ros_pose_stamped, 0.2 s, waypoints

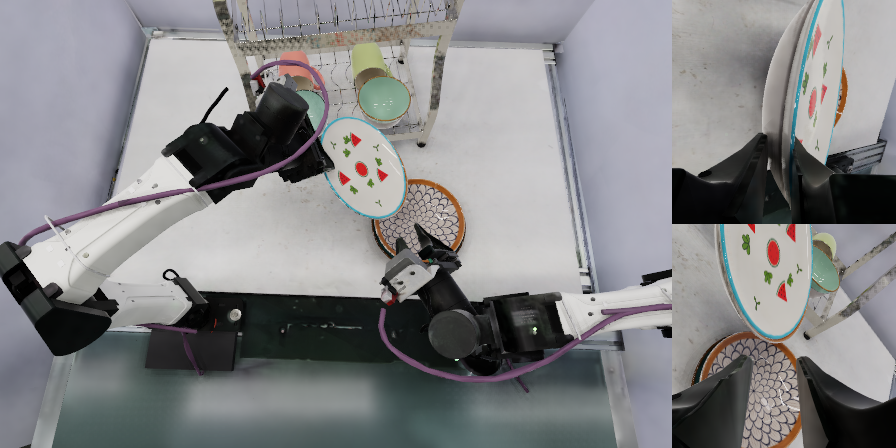R 128 -117 235, 85 49 -18, 50 -65 57, 35. L 257 33 240, 53 -41 -74, 13 -82 55, 18. Camera -38 -2 827, 30 1 -95, 4 -100 0
right_pose: {position: {x: 0.1285, y: -0.1170, z: 0.2349}, orientation: {x: 0.646, y: 0.416, z: 0.639, w: 0.033}}
right_gripper: {position: 0.0347}
left_pose: {position: {x: 0.2573, y: 0.0325, z: 0.2403}, orientation: {x: 0.922, y: 0.142, z: 0.249, w: 0.260}}
left_gripper: {position: 0.0176}

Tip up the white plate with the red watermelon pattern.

right_pose: {position: {x: 0.1380, y: -0.1690, z: 0.2155}, orientation: {x: 0.738, y: 0.377, z: 0.557, w: 0.050}}
right_gripper: {position: 0.0280}
left_pose: {position: {x: 0.2438, y: 0.0011, z: 0.2091}, orientation: {x: 0.908, y: 0.146, z: 0.251, w: 0.302}}
left_gripper: {position: 0.0000}
